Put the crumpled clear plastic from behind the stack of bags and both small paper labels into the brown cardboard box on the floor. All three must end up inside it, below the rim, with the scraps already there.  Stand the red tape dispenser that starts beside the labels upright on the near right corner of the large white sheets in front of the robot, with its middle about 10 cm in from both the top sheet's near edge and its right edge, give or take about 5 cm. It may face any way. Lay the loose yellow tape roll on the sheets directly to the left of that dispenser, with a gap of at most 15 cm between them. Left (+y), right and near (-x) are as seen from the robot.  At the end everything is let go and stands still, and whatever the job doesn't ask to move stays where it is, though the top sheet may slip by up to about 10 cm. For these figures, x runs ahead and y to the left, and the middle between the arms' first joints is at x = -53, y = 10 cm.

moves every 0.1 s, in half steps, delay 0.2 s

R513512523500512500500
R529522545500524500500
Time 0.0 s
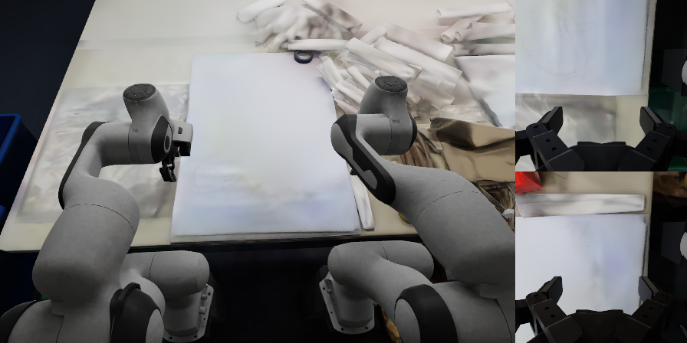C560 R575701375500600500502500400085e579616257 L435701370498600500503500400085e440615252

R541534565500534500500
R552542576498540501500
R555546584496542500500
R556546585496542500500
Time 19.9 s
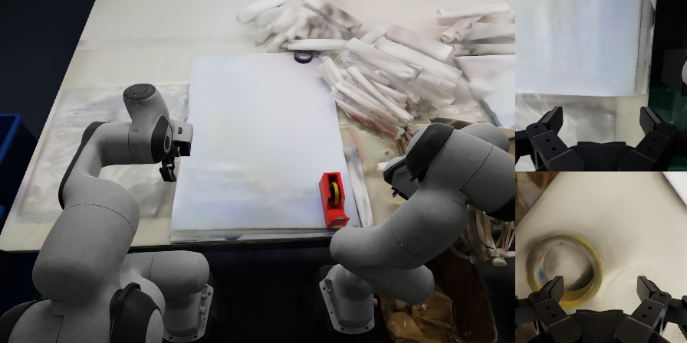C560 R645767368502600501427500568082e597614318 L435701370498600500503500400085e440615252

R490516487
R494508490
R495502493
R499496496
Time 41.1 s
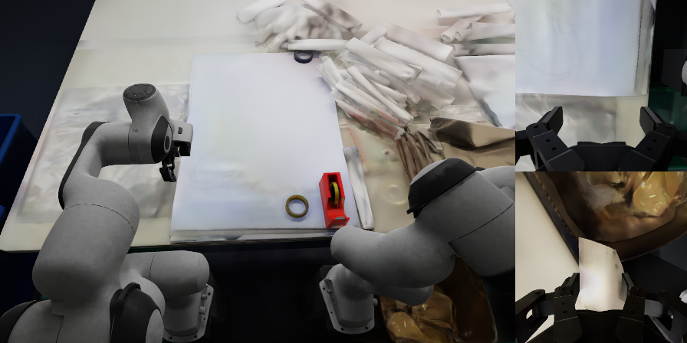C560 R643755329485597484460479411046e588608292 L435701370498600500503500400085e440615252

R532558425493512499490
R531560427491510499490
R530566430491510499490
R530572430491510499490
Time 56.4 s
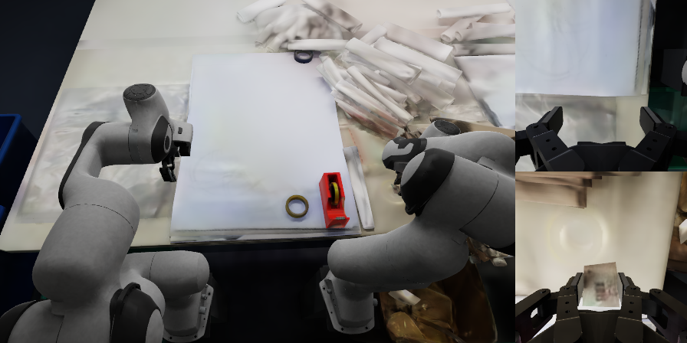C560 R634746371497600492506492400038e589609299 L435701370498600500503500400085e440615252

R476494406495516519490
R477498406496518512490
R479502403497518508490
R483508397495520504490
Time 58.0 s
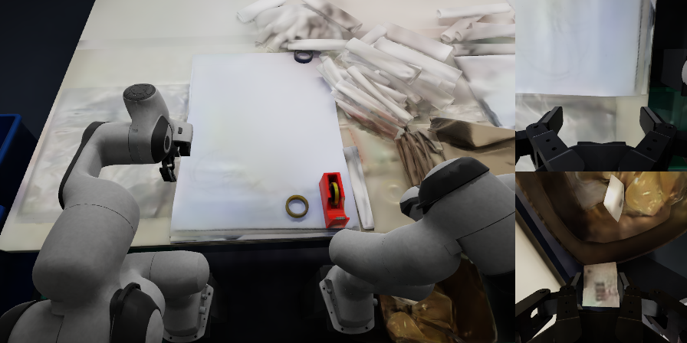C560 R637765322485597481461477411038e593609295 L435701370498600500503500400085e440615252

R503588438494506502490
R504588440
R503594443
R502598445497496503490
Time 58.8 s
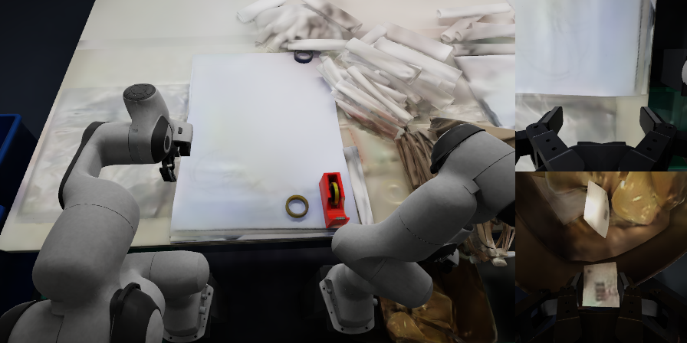C560 R638788306486597478454474415038e615623321 L435701370498600500503500400085e440615252

R503606471502496506490
R503608475
R502604478
R500582485
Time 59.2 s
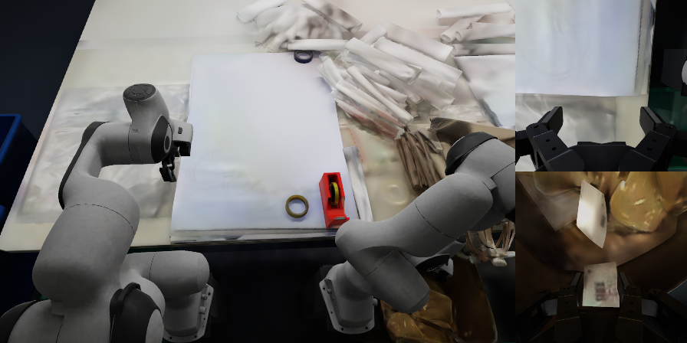C560 R639801301485596478455474415038e630635324 L435701370498600500503500400085e440615252

R501572491
R501562497
R501554502
R499548503
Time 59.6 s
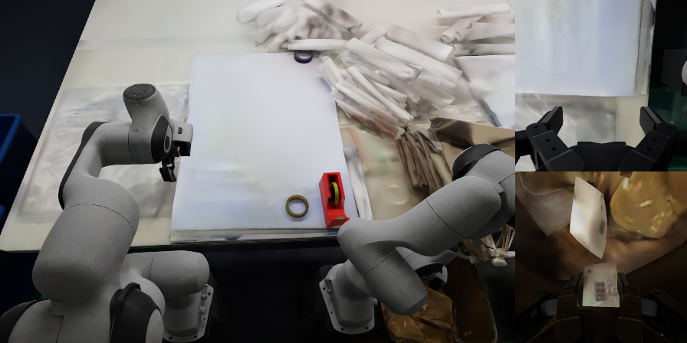C560 R639812298485596477455473415038e639647326 L435701370498600500503500400085e440615252

R499542503
R499536503
R499532503
R498530505
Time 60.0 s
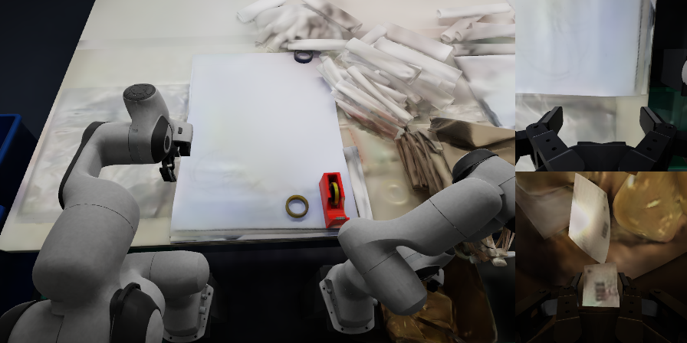C560 R639817297485596477455472415038e643653326 L435701370498600500503500400085e440615252

R498528505
R498526505
R497520508
R497514508
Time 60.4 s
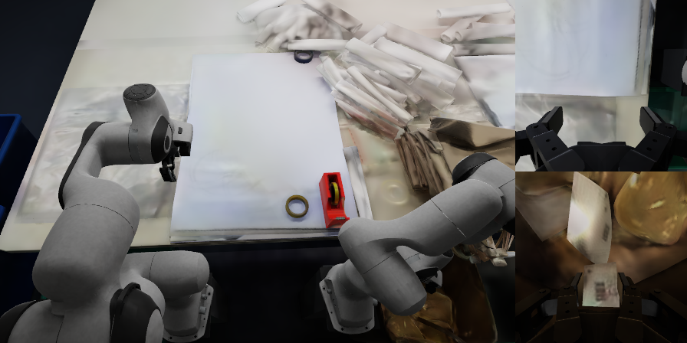C560 R639820296485596477455472415038e645657326 L435701370498600500503500400085e440615252

R497510510
R497506510
R498506512
R498506512
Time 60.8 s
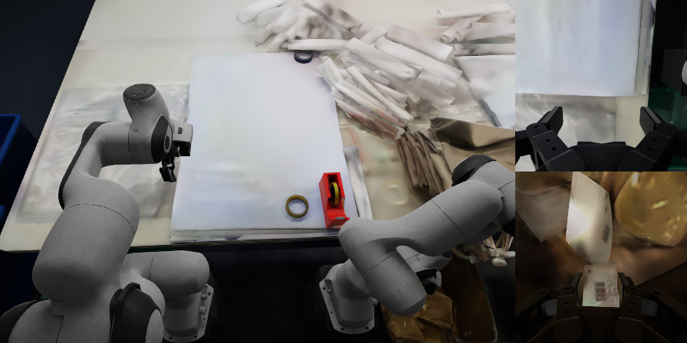C560 R639821296485596477455472415038e646658326 L435701370498600500503500400085e440615252

R497504508
R499502503
R498502501
hold
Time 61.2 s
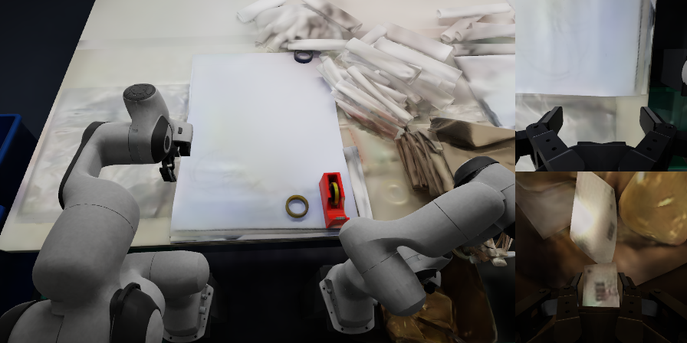C560 R639822297484596479456474414038e646659325 L435701370498600500503500400085e440615252

hold
hold
hold
hold
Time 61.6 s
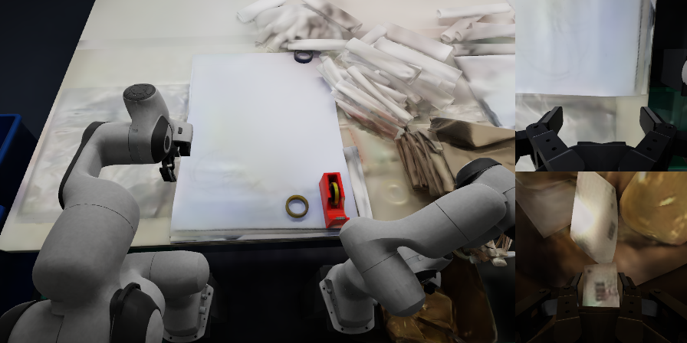C560 R639822297483596479457474414038e647659324 L435701370498600500503500400085e440615252

hold
R503486503499500498514
R505474507499500498514
R508448514502500499514
R509420522502502499508
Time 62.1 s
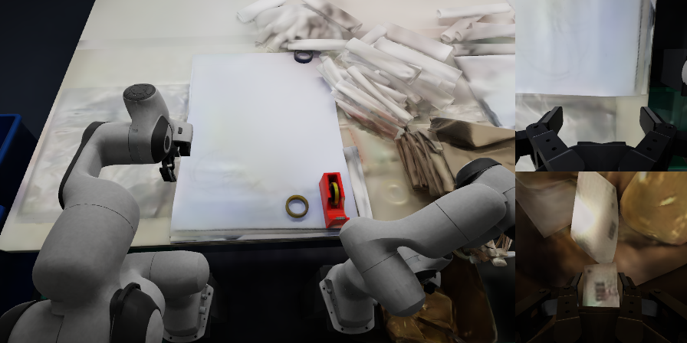C560 R639822297484597480457474414044e646657324 L435701370498600500503500400085e440615252

R509380533504502500500
R506346543508502503500
R504322552509502505500
R496352538506502504500
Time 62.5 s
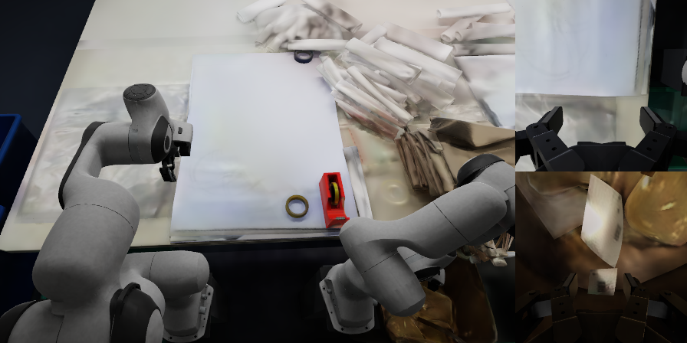C560 R642814301485597482456477413052e641648322 L435701370498600500503500400085e440615252

R488348541508500503500
R480348547509500505500
R478338558510502504500
R477330572510496504500
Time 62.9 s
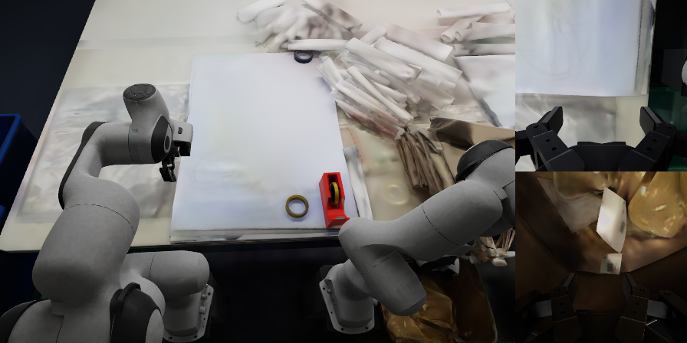C560 R645796308485598486456480413052e626629316 L435701370498600500503500400085e440615252

R475366555508498503500
R468368560506494504500
R460372568501482504500
R458366579498472505500
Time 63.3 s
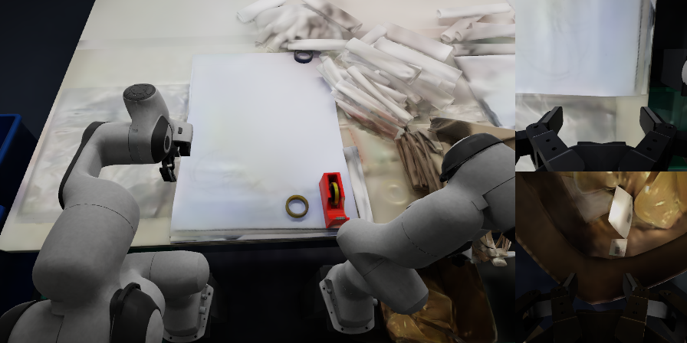C560 R646777318484598489459483410052e607615308 L435701370498600500503500400085e440615252

R455366593495464504500
R456370601493462505500
R458378605493462505500
R462388604491462506500
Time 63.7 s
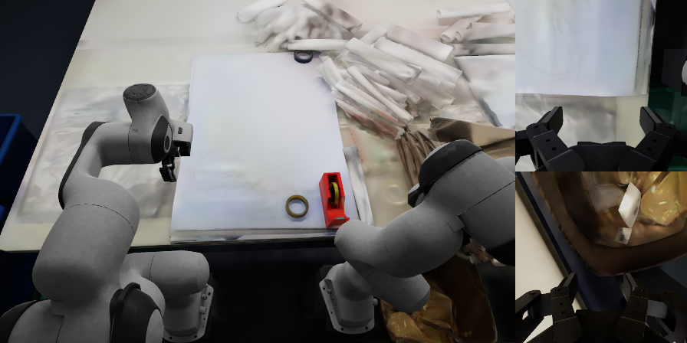C560 R643761331484598485476482405052e592609300 L435701370498600500503500400085e440615252

R469396605491462506500
R476402607490462506500
R484406610490462506500
R491408611490460508500
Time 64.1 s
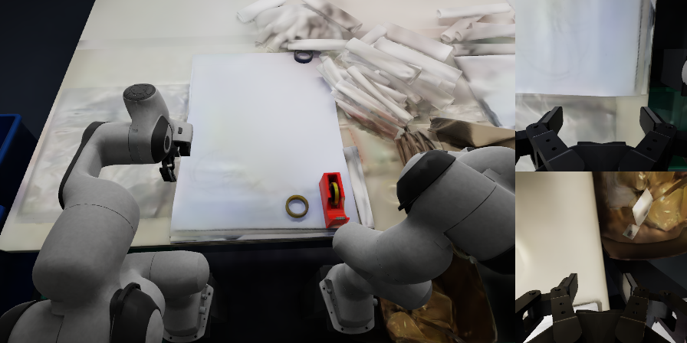C560 R639746348487597479496479402052e584608297 L435701370498600500503500400085e440615252

R502414613490460508500
R511422614490460508500
R516436605495460504500
R521448595500462500500
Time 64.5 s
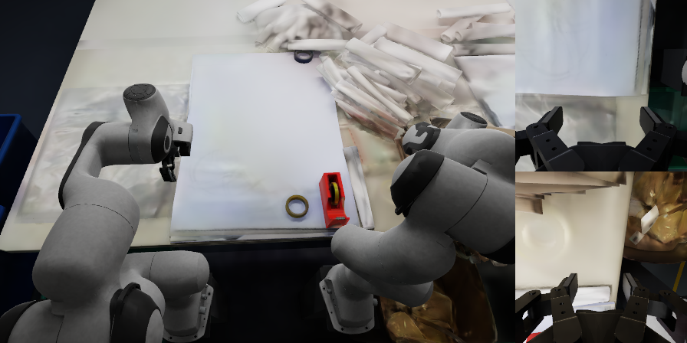C560 R640732365491596475516477404052e584608300 L435701370498600500503500400085e440615252

R520458576501466497500
R521460569505466496500
R523456568506466493500
R525458568508466493500
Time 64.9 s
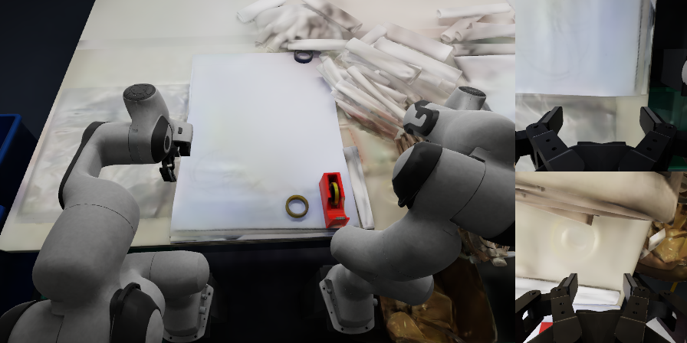C560 R644726380497597478533480408052e586609305 L435701370498600500503500400085e440615252

R529458572510466492500
R531460578510466492500
R533464577510466492500
R537466582510466492500
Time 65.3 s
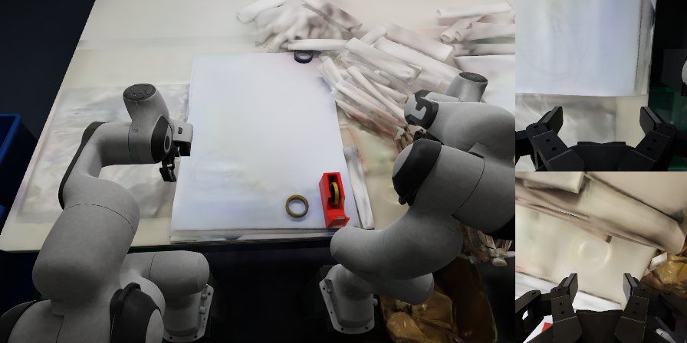C560 R648719390504599484547484413052e587610307 L435701370498600500503500400085e440615252

R540466583512466491500
R542468582512468491500
R543468582512468491500
R545468581509468490500
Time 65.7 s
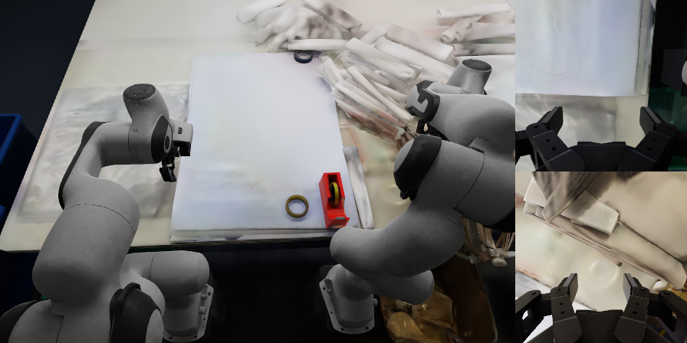C560 R655714402511599493560488421052e589611311 L435701370498600500503500400085e440615252

R547470580509468490500
R550470581510470492500
R552472582510470492500
R553472580510470492500
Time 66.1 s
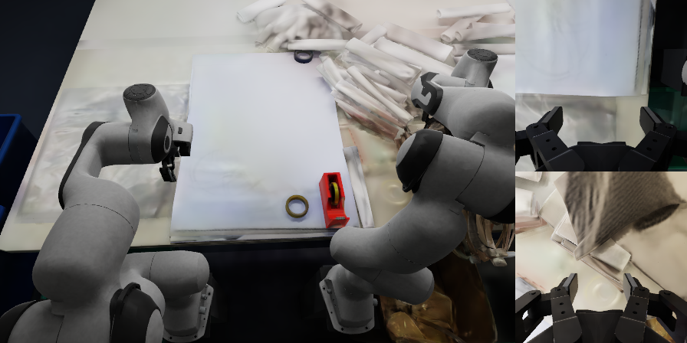C560 R662709414516599501571489430052e592612315 L435701370498600500503500400085e440615252

R557476578512468491500
R560478580514468492500
R553482574512470493500
R553488578515468494500
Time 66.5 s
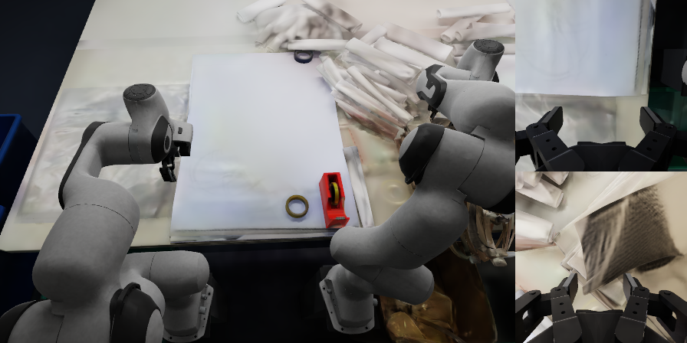C560 R670705425521597510581489442052e596615321 L435701370498600500503500400085e440615252

R554494582515464494500
R543500571513468495500
R544510573513470495500
R544520577513470495500
